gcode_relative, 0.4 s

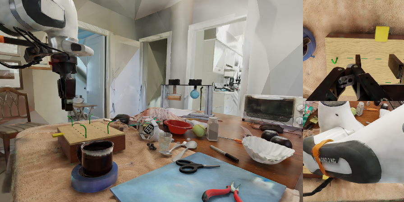R 311 168 158, 1 -4 -100, 4 100 -4, 46. Camera 166 -401 233, 68 73 -9, 74 -68 3

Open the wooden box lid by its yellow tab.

G91 G1 X-5.1 Y11.6 Z-3.7 A0.0 B-0.2 C-0.4 S45.6
